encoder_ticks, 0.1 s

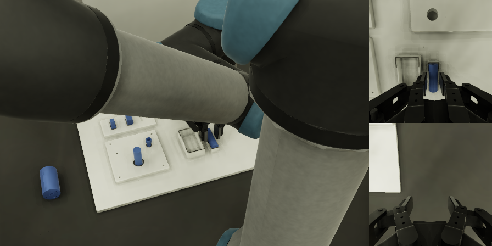R joints -213 -90 126 -125 -90 -43, 420 -367 120, 0 0 -100, 16 -99 0, 58. L joints -234 -62 102 -130 -90 -63, 461 -155 41, 0 0 -100, 15 -99 0, 21. Camera -126 4 716, 67 -12 -73, -17 -98 0
-378,1019,3483,620,1024,1564,58,-612,1348,3210,564,1025,1335,21

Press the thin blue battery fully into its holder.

-378,1019,3483,620,1024,1564,58,-611,1340,3205,576,1025,1336,29
